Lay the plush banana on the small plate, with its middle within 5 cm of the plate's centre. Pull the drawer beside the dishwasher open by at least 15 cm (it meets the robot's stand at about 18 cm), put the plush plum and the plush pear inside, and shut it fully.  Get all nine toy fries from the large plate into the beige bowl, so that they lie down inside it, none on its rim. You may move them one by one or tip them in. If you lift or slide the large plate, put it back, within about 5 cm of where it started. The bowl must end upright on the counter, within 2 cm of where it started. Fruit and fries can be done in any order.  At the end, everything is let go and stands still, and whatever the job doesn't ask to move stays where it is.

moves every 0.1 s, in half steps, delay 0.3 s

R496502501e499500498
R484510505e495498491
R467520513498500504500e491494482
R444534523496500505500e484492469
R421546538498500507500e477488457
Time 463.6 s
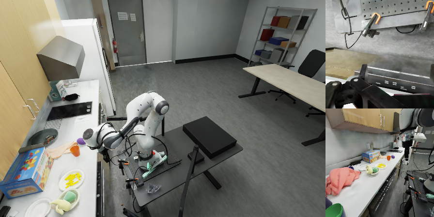C535 R399751445508595531540525412087e488659492

R405558553496498508500e467484447
R392568566497496510500e456482440
R387578580497496510500e445482439
R387586592497494510500e435482439
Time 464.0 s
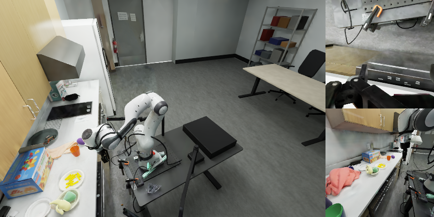C535 R392756448506596529539524411087e486658489

R390592603496492511500e423484443
R396596614496490511500e414486450
R406600623494488512500e405488462
R419600628494488512500e400492476
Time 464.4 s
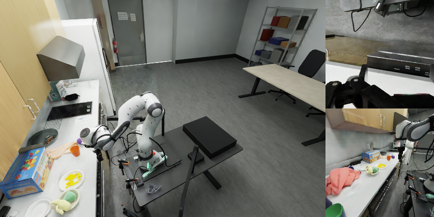C535 R376767459500597526538524411087e479656481

R433600630493488513500e396496490
R447598627492486516500e395500505
R460594622491486517500e396504520
R474588614489486519500e401506536
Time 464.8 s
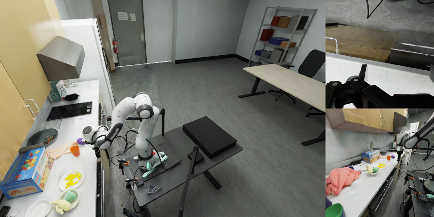C535 R362781477493597522540523411087e466654476

R485580605487488520500e408510548
R495572595487488523500e417514559
R503562586488490524500e429516568
R509550577488492524500e439518572
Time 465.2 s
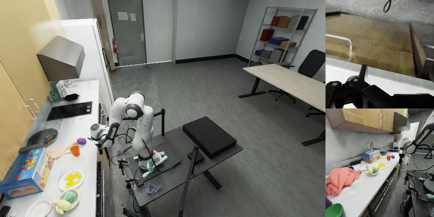C535 R357795496483597516543522412087e452654479

R513540569490494526500e451520574
R512528559490494526500e462520572
R514520550491496525500e474520571
R513512543493496523500e483518566
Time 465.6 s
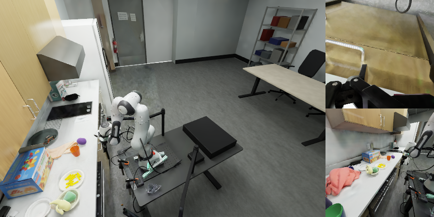C535 R357804509471595510543522412087e442657488

R510506533496498521500e492516559
R507500525496500518500e495512546
R505498516498500514500e499508531
R502496509499500508500e499506518
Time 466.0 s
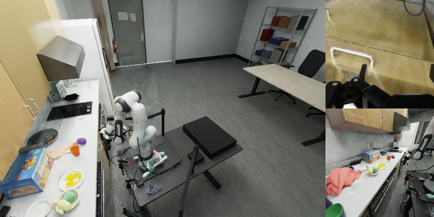C535 R360807516461592505542522412087e437659497

R499496506
R498494504
R498494504
R498494504
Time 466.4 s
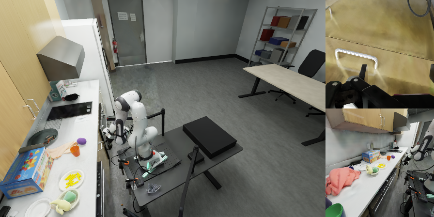C535 R361808518456590503540523411087e437661502

R501496504
hold
hold
hold
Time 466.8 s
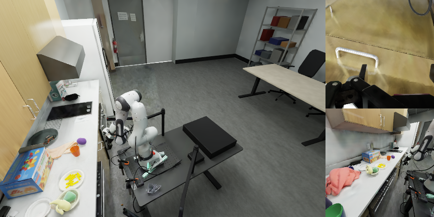C535 R360807519455589503540524411087e437661502

hold
hold
hold
hold
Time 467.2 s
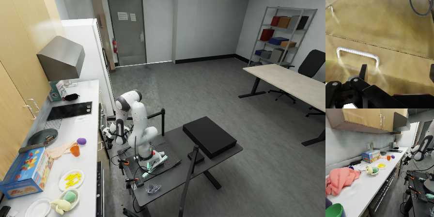C535 R360807519454589504540524412087e437661503

R477512503500500500460
R454524505500500500460
R428536508498500501460
R405546508498498501460
R401552509498498501468
R399558513498500501477
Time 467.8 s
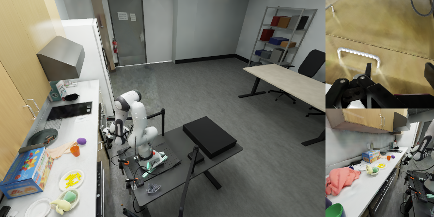C535 R359808520454589504540524412071e435662504

R400564514498500501487
R419564512
R436562512
R457560510
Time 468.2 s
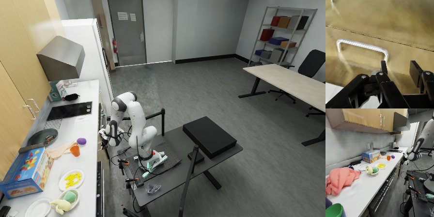C535 R347814520453588503540524412035e426667509

R469558509
R476552508
R481548507
R484536505
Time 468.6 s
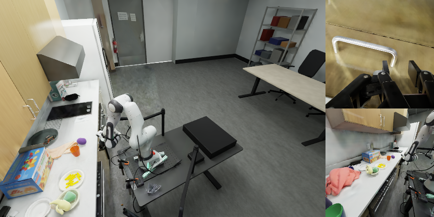C535 R339821521453588502540523411033e417675513

R486524505
R491516507
R493510508
R502510509505502496500
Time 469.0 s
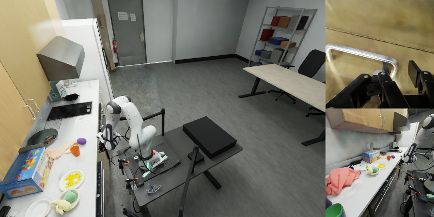C535 R338827521453588502540523411033e413679515

R507510512505502494500
R529510518507502489500
R552510525507504487500
R580510534509506483500
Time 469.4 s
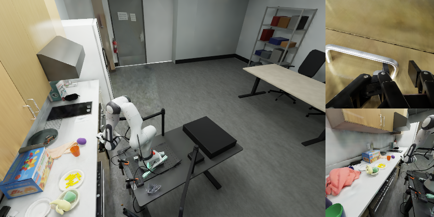C535 R338827521452588502540524411033e412680515

R607508541510510480500
R615506540510510480500
R623506541511510479500
R627504541511510479500
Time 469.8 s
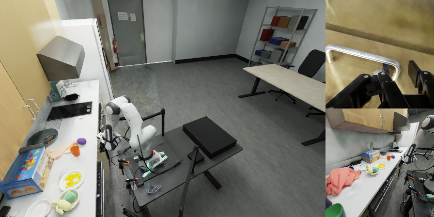C535 R340828523454589504540525412033e412680514

R618502535510510480500
R610498531508510481500
R599496527508508484500
R586494522506508485500
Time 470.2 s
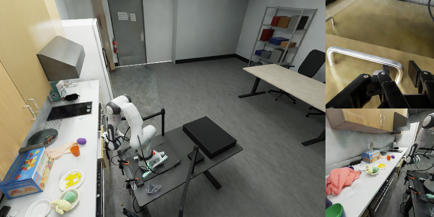C535 R354829529460591510539526412033e414677512

R575494518506506488500
R561494514506506488500
R551494511504504489500
R545492509504504492500
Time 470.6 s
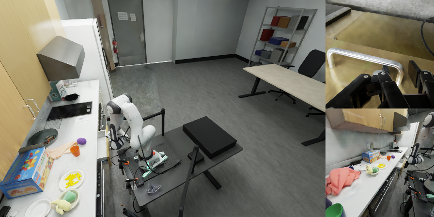C535 R366830532466593513538526411033e416675511

R542492508504504492500
R540492509504504492500
R540492509504504492500
R540492509504504492500
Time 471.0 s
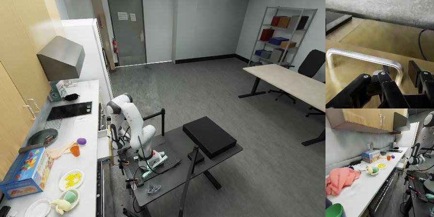C535 R371830534469594515537527411033e416674510

R536492507502504493500
R531492507502504493500
R526492505502504496500
R522492503502504496500
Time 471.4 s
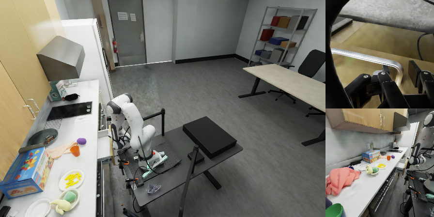C535 R373830535470594516537527411033e417673510

R521492504502504496500
R521492504502504496500
R518492504
R514494502
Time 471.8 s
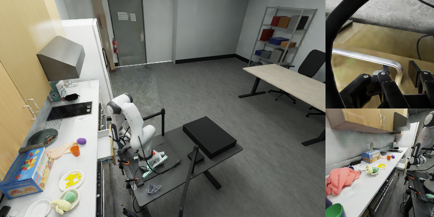C535 R375830535471594516537527411033e417673510

R506496501
R501498502
R497500500
hold
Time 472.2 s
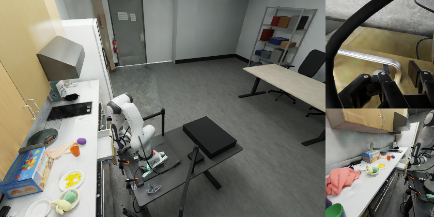C535 R377829535472594518536528411033e417672508

hold
hold
R496502501
R496502501
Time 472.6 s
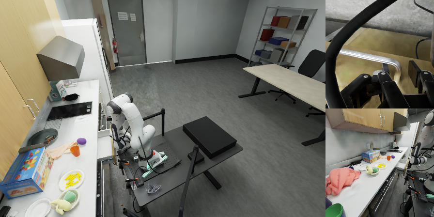C535 R377829535472594518536527411033e418672508

R496502501
R496502501
R496502501
R500482497497508502500
R502462493496518505500
R520438474489528499500
R538420451481532492500
R557420430475528481500
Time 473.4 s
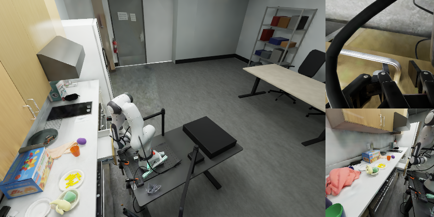C535 R377828536473595518535527410033e419671507

R568422422474522472500
R554436436481516479500
R547438433483514478500
R547444431483512475500
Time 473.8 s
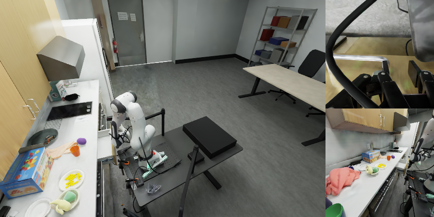C535 R382822530483598511525515404033e430663500

R538454438487510477500
R502432430492508483540
R471414424496508488540
R435396419501506494540
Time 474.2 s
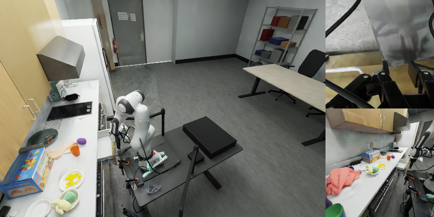C535 R391815521499600500521501402033e446656489

R407386423505504504540
R394384428506502508534
R391386430507502509525
R387392438506504508516
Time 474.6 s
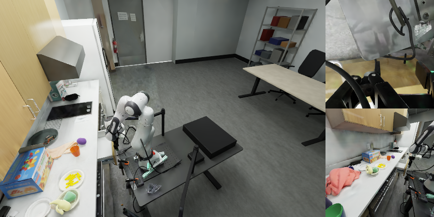C535 R389804510507600496519495402058e457654481

R380398443506504508507
R383418466503504508500
R385440485502504506500
R388458503
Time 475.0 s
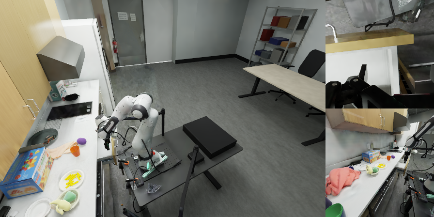C535 R374787499503600499520498402088e466654475

R411480506
R409492520
R403500532
R393500545
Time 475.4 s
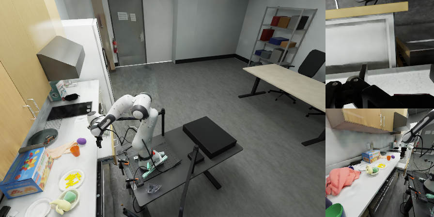C535 R360776496499600499521499402087e464654475

R407504544505504496500
R405506548505502496500
R402506550
R393502555
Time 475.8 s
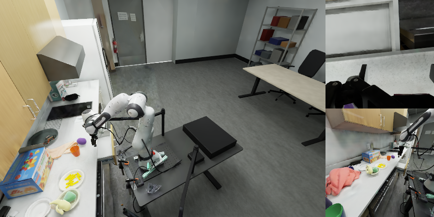C535 R350773497499600498521498402087e455654478

R408504548
R405506551
R401508551
R392506556
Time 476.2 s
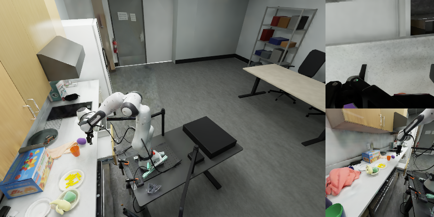C535 R339772502500600498522499402087e445655482

R407508549
R405508551
R408510551
R410508550
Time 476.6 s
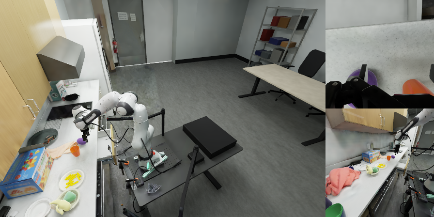C535 R328771507500600498522498403087e437658486

R417510546
R428512541
R437512536
R444512533
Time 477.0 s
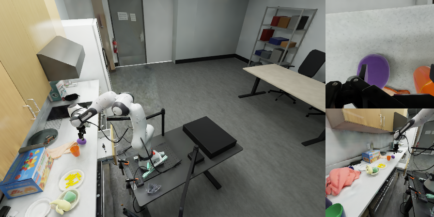C535 R318770511500600498522498403087e429661490

R450512531504504499500
R455512530
R458514530
R459514529506504501500
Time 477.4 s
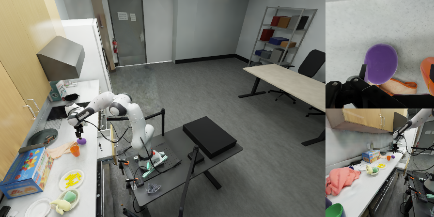C535 R312769514500600498522498403087e423664493

R459514529506504501500
R464514528504504502500
R470516526
R474516522
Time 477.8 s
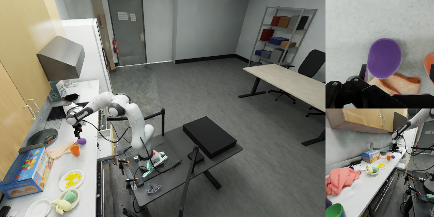C535 R309769515501600498523498403087e421666494

R479516522
R480516520
R482516519
R482514516
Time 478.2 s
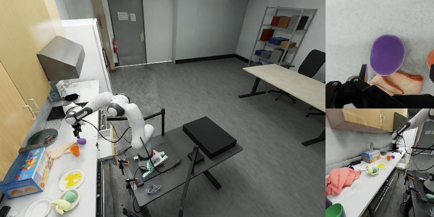C535 R307769516500600498522498403087e419667494

R485512509
R487506503
R493500498
R498498497
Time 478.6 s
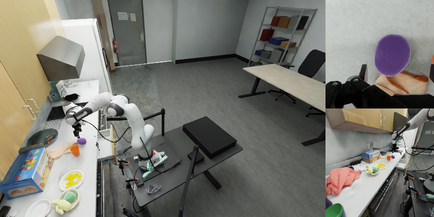C535 R306770518501600499521499402087e418668495

R500496497
hold
hold
hold
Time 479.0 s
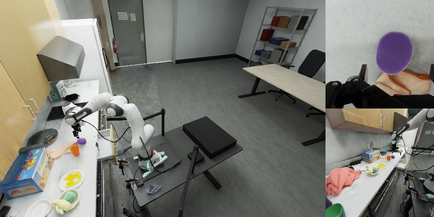C535 R305771519500600499521499402087e417669496

hold
R504498499
R504500499
R503524498
R504548495
R502574493
R498590491
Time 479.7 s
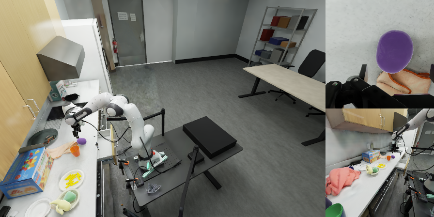C535 R304771519500600500521500402087e417669496

R497576492
R495566494
R495556496
R495552496
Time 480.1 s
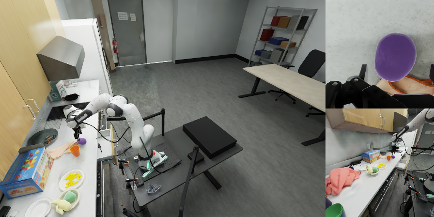C535 R305779518499600500521500402087e415670497

R498550497
R498546497
R498540497
R499534498
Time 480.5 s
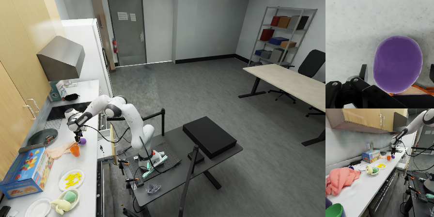C535 R304787517499600500521500402087e412672498

R499532498
R499530498
R497528500
R497518500
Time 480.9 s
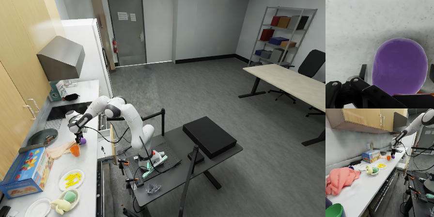C535 R304791517499600499521500402087e411674499

R497510500
R498506501502500499460
R498506501502500499460
R497506500502500499460
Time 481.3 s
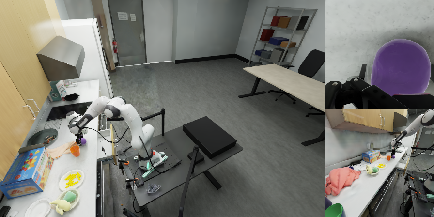C535 R304794517499600499521499402087e410674499

R497506500502500499460
R499506498502500499460
R499506498502500499460
R499506498502500499460
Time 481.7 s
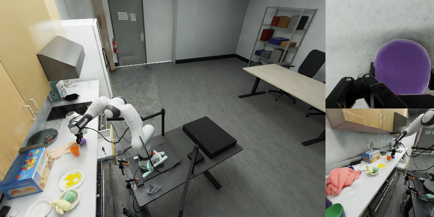C535 R304794517499600500521500402064e410674499

R499506498499500498460
R497506500
R498506501
R498506501
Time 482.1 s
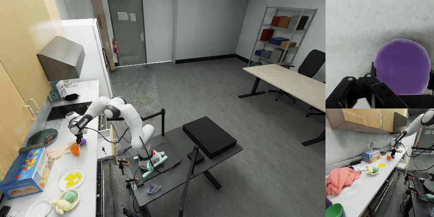C535 R304794517500600500521500402063e410674499

R498504501
R498504501
R500504500
R500504500
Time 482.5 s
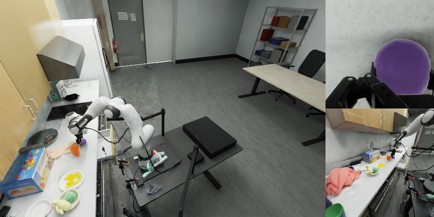C535 R304794517500600500521500402063e410674499

R502504499
R502504499
R502504499
R502504499
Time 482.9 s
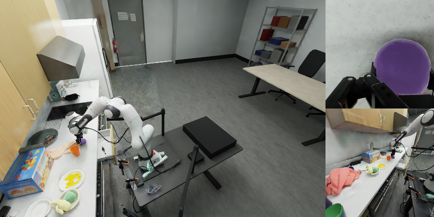C535 R304794517500600500521500402063e410675499

R502504499
R502504499
R502504499
R503504498
R503504498
R503504498
R517478499
R530454500
R556444487
R582434475503496500490
R600430466
R614440455502494503490
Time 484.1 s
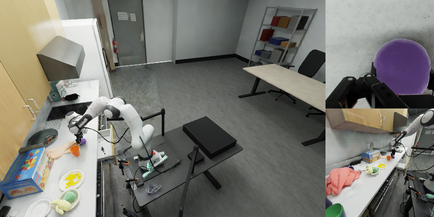C535 R304793517500600499520499402063e410674499

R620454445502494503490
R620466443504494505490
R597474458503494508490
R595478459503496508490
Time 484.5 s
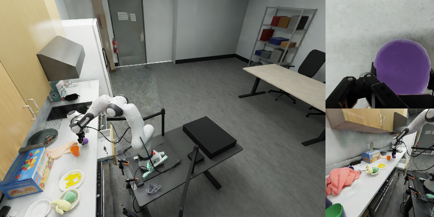C535 R313788513502600499521499402063e417668495

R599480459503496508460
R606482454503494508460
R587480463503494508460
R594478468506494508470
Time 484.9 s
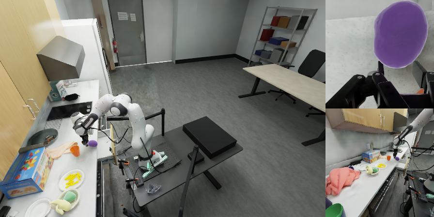C535 R325787506502600499522499403042e426663491

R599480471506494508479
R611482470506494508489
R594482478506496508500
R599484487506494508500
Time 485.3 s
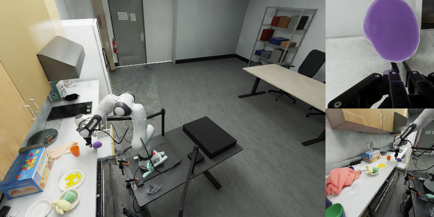C535 R335788500502600499524499403005e434659487

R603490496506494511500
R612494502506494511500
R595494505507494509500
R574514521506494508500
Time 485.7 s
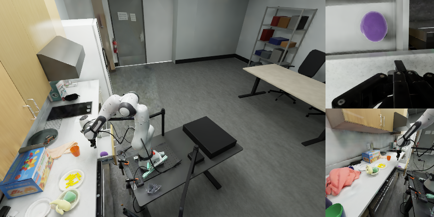C535 R346788497502600500525499403000e442656483

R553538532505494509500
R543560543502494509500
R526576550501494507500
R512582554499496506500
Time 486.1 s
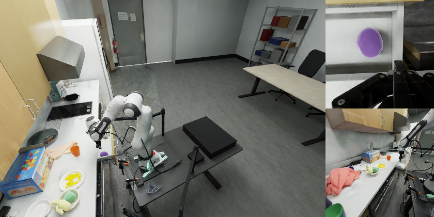C535 R357790497500600501527500404000e449655480

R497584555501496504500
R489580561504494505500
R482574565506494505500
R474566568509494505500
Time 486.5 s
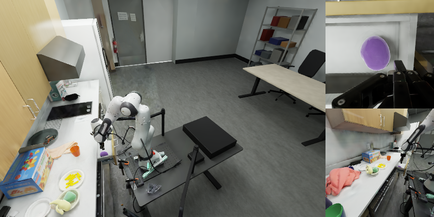C535 R360801503498600499528500404000e444656484

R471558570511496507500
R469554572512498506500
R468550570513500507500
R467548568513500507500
